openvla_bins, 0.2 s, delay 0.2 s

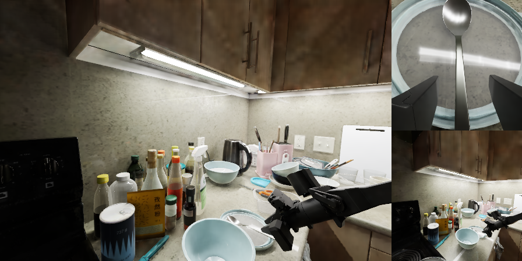R 234 315 503, -57 61 56, 62 -13 77, 40. Camera 406, 2 -99 -10

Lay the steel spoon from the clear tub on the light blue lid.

134 112 122 128 128 128 175
